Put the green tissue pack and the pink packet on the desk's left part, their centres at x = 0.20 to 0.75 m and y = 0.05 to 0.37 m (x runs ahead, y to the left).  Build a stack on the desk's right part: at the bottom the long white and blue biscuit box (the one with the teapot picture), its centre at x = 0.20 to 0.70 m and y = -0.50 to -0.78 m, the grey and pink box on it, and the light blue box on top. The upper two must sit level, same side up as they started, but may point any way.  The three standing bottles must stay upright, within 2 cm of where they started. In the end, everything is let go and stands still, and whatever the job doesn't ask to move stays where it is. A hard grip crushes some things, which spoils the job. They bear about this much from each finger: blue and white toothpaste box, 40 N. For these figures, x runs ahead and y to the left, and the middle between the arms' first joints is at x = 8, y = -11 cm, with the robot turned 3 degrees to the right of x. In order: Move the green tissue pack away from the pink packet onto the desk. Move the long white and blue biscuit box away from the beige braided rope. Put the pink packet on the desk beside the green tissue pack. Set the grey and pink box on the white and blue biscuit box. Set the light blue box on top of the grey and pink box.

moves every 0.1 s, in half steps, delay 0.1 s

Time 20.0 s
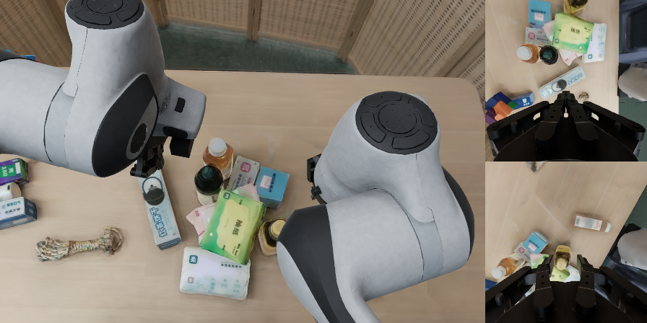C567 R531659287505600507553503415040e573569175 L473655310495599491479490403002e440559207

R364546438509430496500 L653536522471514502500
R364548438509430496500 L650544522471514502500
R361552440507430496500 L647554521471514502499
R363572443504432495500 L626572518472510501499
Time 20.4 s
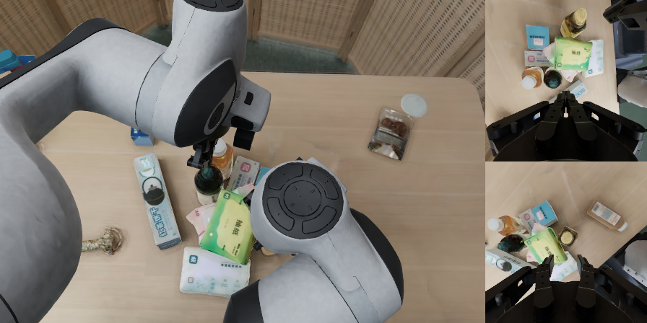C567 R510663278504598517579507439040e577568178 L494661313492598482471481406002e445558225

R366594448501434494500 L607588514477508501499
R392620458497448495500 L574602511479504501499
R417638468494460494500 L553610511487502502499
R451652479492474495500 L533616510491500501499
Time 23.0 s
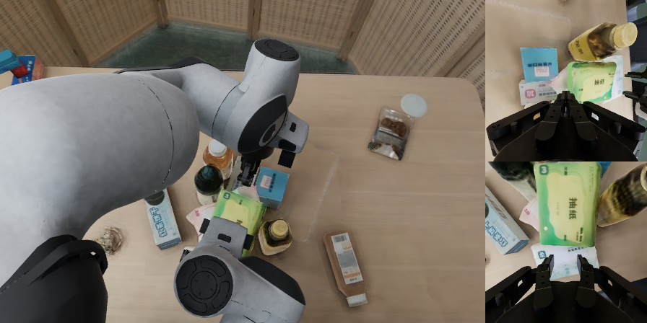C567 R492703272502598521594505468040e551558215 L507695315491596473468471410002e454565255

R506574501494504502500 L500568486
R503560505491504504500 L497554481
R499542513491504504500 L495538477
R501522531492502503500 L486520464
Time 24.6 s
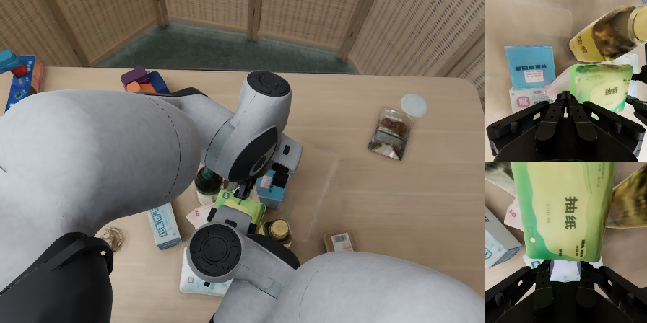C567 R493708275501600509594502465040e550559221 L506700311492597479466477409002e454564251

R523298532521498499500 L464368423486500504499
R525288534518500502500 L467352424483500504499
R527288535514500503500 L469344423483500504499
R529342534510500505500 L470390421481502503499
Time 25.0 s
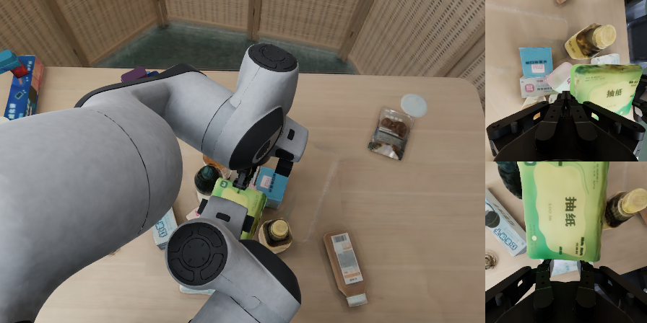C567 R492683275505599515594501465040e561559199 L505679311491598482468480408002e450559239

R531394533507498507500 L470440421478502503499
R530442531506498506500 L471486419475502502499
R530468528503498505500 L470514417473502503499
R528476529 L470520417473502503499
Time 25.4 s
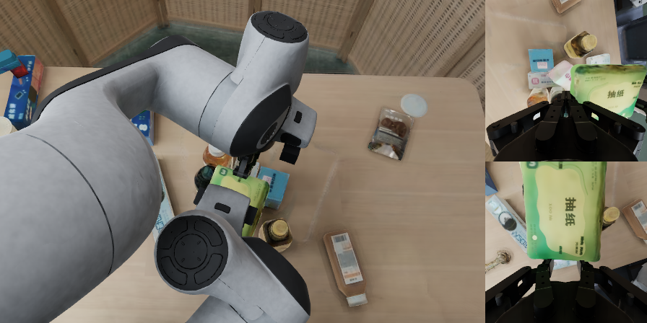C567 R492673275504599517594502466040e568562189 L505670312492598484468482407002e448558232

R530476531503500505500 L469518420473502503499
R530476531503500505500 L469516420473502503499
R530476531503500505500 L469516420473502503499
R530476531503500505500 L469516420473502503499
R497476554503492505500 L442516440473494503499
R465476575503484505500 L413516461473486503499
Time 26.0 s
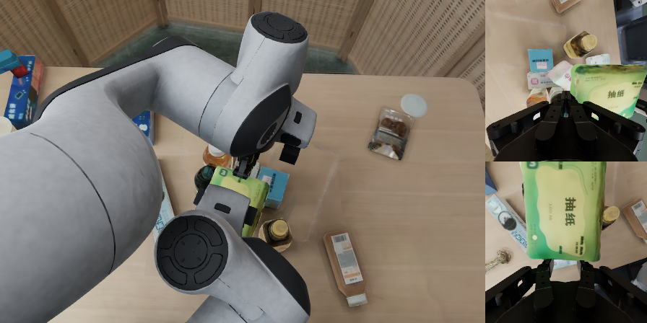C567 R492673275503599516594502466040e567561191 L505670312492598483468482407002e448558232

R433476598503474505500 L372516483474476500499
R410482615502468503500 L346514502476470499499
R395496628501464502500 L333522511477468498499
R389508634501464502500 L334528512477468498499
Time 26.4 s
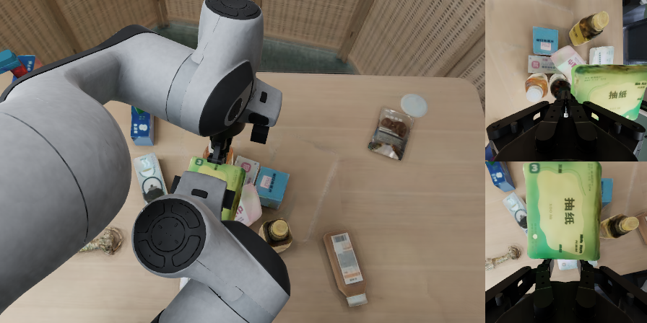C567 R480671283499598518598504480040e560559201 L487671321495598480483480404002e446558235

R386526641501464502500 L339542516478470500499
R386536648501464502500 L345556522480470499499
R388540647499464503500 L354564521480472499499
R391542645501466504500 L362570518480472499499
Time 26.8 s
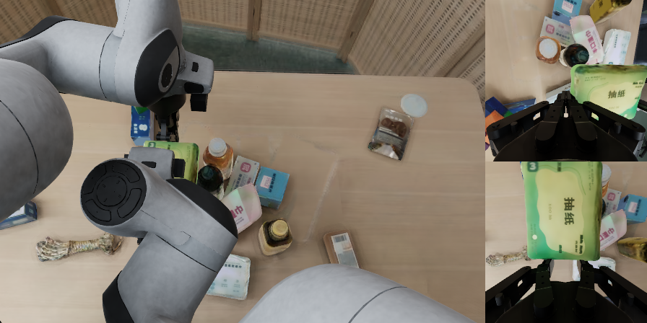C567 R461679296497599516600503500040e547560227 L460677334501598479503479402002e442560243

R391540640502466506500 L367570512480472499499
R390538638503466505500 L373570511480472499499
R387534638503464505500 L377566509481472496499
R386532641506464506500 L378564510482472495499
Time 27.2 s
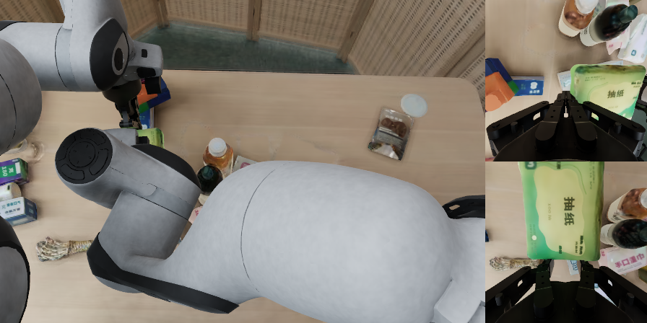C567 R446689307494599513599504516040e538568248 L438686344504598479519479404002e437564255

R383530643506464506500 L379564512482472495499
R382530641507464503500 L383566511483472492499
R379530641507464503500 L386566512483470492499
R376530643508464502500 L390568514483470489499
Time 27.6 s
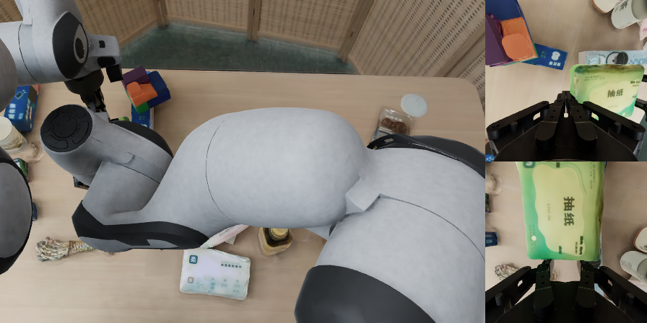C567 R431698318491599510594506533040e530581264 L417695354505598480534479408002e432570266

R376534643509464503500 L396572515484468486499
R376538643511464502500 L400574515484468486499
R399554623512472504500 L433592500486474485499
R419570603512480504500 L467608486486482485499
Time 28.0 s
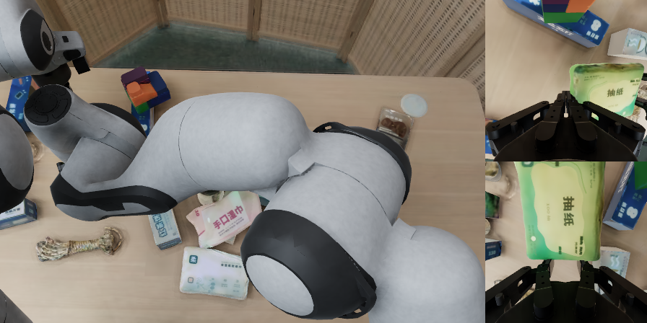C567 R419707328489599508589506546040e522595273 L400703361508598481546479414002e427578276

R444564579512486504500 L503604467486490485499
R462548563512490504500 L526592455486496485499
R468518557515492505500 L535562451486498485499
R467492555517494508500 L537538450486498485499
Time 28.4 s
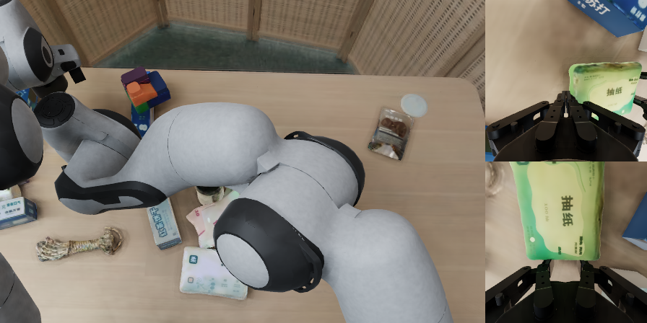C567 R417723330491599505587505549040e517608277 L396719363508598480550479416002e423586284

R467480555517494508500 L537522450487498484499
R468486554517494508500 L539520446487498484499
R469484551517496508500 L539518446487498484499
R469484551517496508500 L539516446487498484499
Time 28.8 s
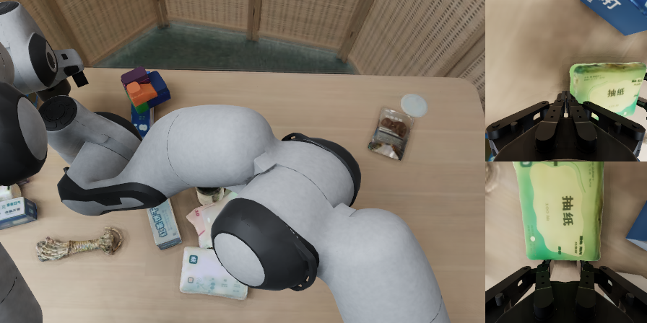C567 R417723330491599506587505549040e517609277 L396721363508598481550479416002e423588285

R469484551515496509500 L541514445487498484499
R469484551514496507500 L540512443486498485499
R469484551514496507500 L540512443486500485499
R469484551514496507500 L540510443486500485499
R471484550514496507500 L540510443486500485499
R471484550514496507500 L540510443486500485499
R489484517514496507500 L530510462486500485499
R511484483514496507500 L519510478486500485499
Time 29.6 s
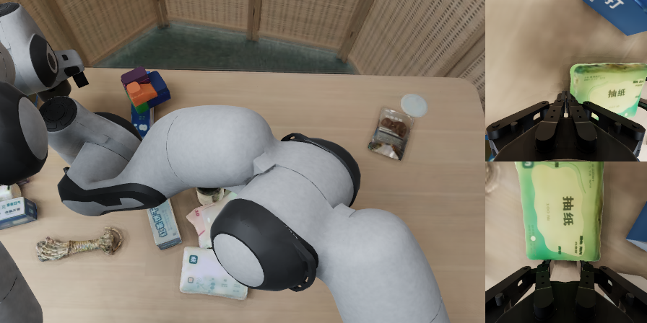C567 R416723330490599506587505549040e517608277 L396721363508598481550479416002e423589286

R520482468514496507500 L510508493486500485499
R530478454512496504500 L502504506487500484499
R532456453507496500500 L498478511490498485499
R530434454 L495452518494498487499
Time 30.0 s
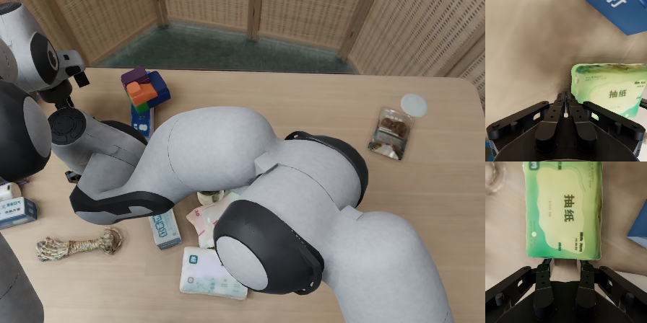C567 R418723327486598511587507550040e519603276 L396722363510596475549473417002e422590287

R530396462 L496402517498498489499
R528364470 L500362514501500490499
R561354458496504493540 L503322508501500490499
R597358444490510488540 L503294501502500492499
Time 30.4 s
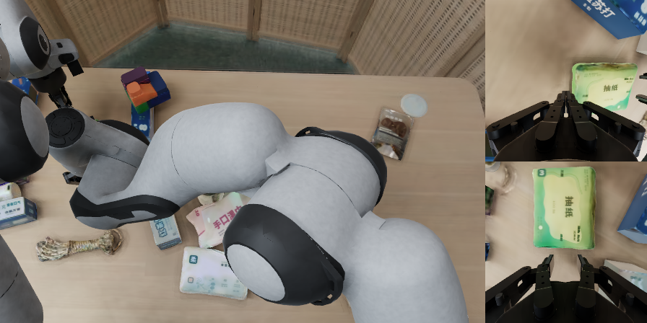C567 R421709326486598512587507548047e524593272 L395707366512596474549472418002e422587284

R638394430484516482540 L503302493500500493499
R665432419481518479532 L502322492501500494499
R670474416481518479520 L502384489
R666500414481518479507 L502438489
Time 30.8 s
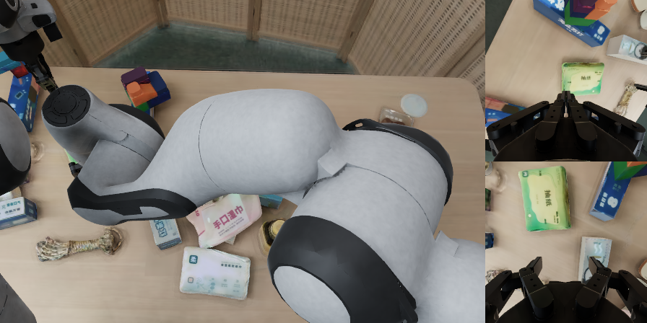C567 R440701320494600505592503538085e532582267 L395683367513596476549473417002e424580277

R624526427486514485500 L502478489
R583542441491508489500 L502494489
R541528457494504494500 L502494489
R515510469 L500492493
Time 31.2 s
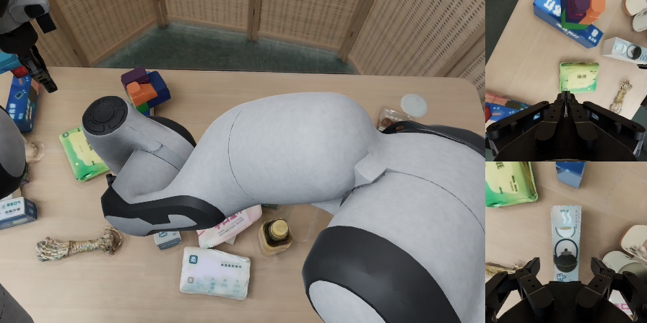C567 R453707314500600501594500534085e537578265 L395683366514596475549472417002e424578276

R504496481 L499490496
R498490487 L500490500
R498488487 L504490502
R498490487 L505490504
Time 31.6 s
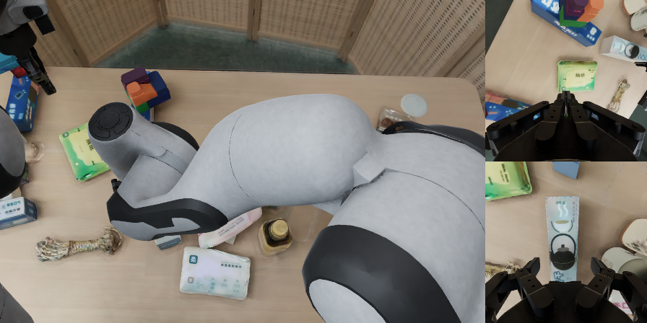C567 R453708313500600500594500533085e536577264 L395682365514596474549471418002e424578276

R500490486 L505492504
R503490491 L506494501
R507490496 L504498499
R509492499
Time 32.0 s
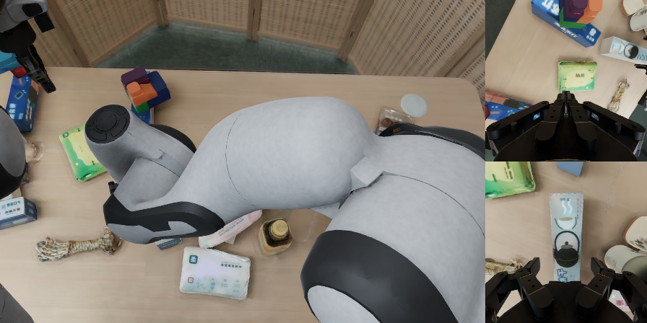C567 R453707312500600500594500533085e536577264 L395681365514596475548471417002e424578276

R508496502
R506500501
hold
R497504499
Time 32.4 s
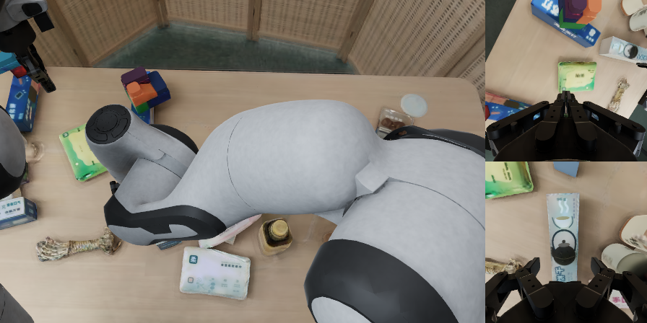C567 R454706312501600500594499533085e537576262 L395681365514596475548471417002e424578276

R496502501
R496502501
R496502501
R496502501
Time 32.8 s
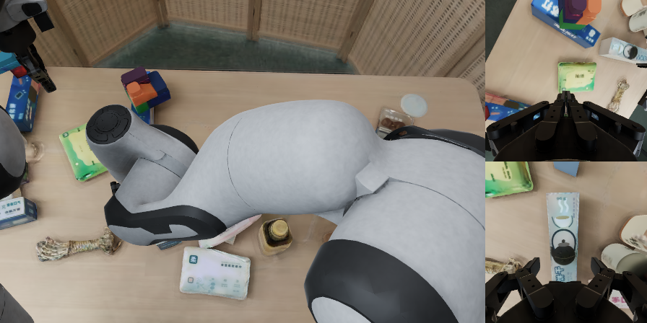C567 R454706312501600500594499533085e536576262 L395681365515596475548471417002e424578276

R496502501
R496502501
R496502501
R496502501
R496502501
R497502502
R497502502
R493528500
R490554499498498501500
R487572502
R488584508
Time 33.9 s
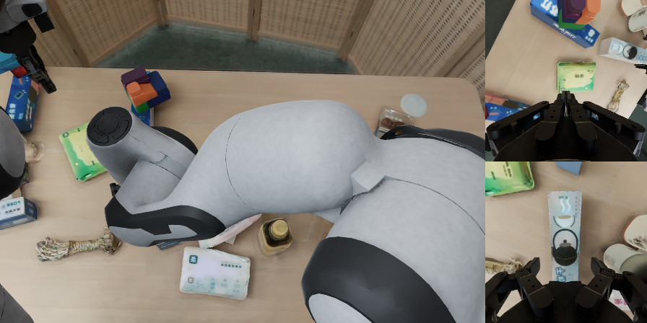C567 R453710311500600499594501534085e535578264 L395681365515596475548471417002e424578276

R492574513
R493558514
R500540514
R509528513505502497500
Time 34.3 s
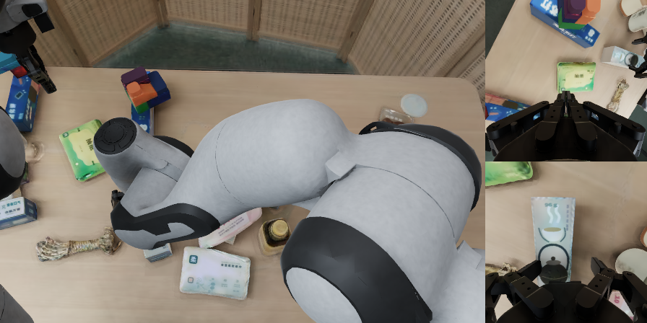C567 R451718310499600497594502535085e533582267 L395681365515596475548471418002e424578276

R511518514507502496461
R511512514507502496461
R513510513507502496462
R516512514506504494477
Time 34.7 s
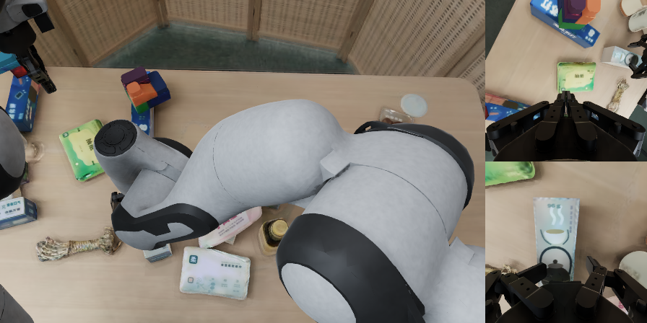C567 R450718310497600498593503536050e532582268 L395681365515596475548471417002e424578276

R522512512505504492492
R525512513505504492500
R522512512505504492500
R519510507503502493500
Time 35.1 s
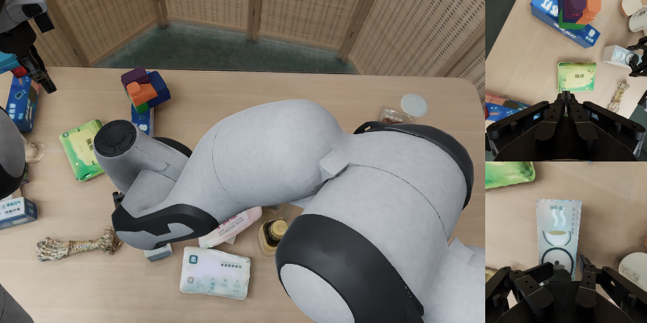C567 R451718311498600500594502535046e532582268 L395681365515596475548471417002e424578276

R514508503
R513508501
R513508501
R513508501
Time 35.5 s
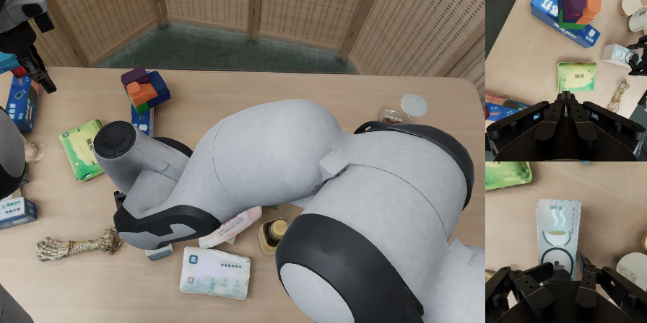C567 R451718311499600500594501535046e532582268 L395681365515596475548471417002e424578276

R513508501
R513508501
R509496499
R505484497
R508470495
R509456492
R511444491
R510434489
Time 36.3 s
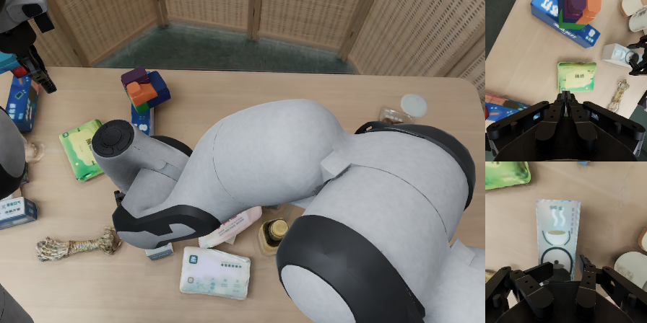C567 R452717312501600501594499535046e533581267 L395681365515596475548471417002e424578276

R502440482498502501539
R496452472497504502539
R491466461497506502539
R487476454497506502526
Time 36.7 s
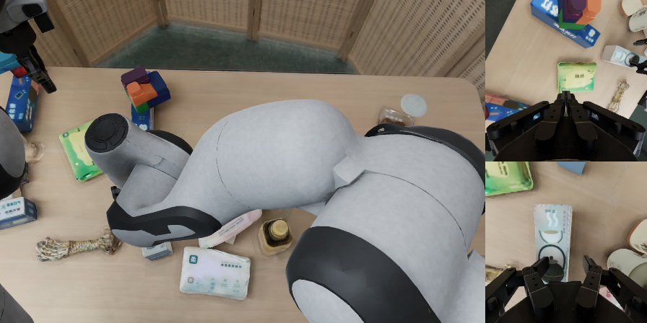C567 R452711312501600502594498534071e534579265 L395681365515596475548471417002e424578276

R486486449497506502514
R487490454497506502500
R487486465
R489482476
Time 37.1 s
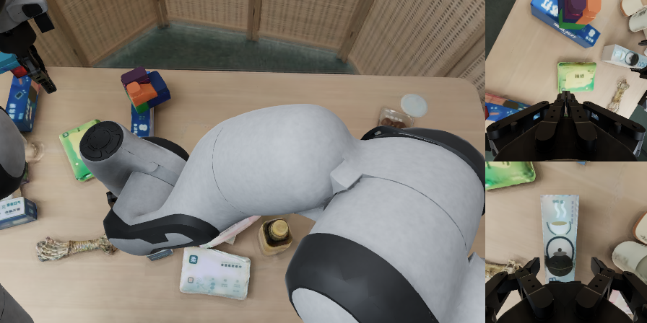C567 R451713307502600501595498532085e533579264 L395681365515596475548471417002e424578276

R491480482
R493480485
R493480485
R493480485
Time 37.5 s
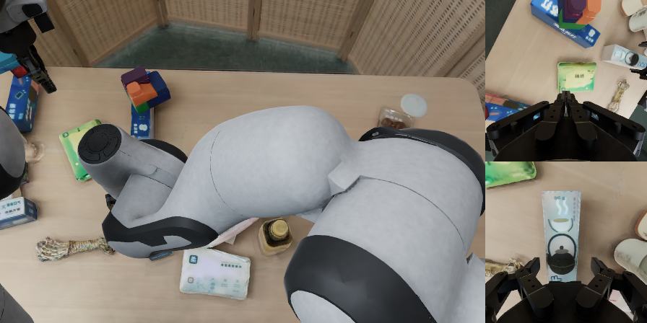C567 R450712307502600500595498531085e533578263 L395681365515596475548471417002e424578276

R495482489
R500488493
R502494496
hold
